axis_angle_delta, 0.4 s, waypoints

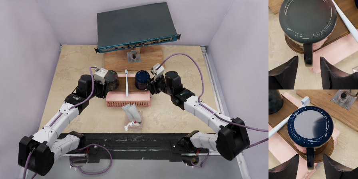R 312 -83 181, 66 61 -44, 68 -73 0, 42. L 293 173 164, 73 -40 -55, -47 -88 1, 41. Camera -160 17 970, 48 -1 -88, 0 -100 1

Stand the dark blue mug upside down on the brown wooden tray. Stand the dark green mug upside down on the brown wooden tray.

right position: -0.7 -0.5 -2.0; rotation: -0.50 0.86 -0.06 4.5; gripper: 4.2
left position: -0.8 0.3 -1.2; rotation: 0.43 0.90 -0.01 3.7; gripper: 4.2
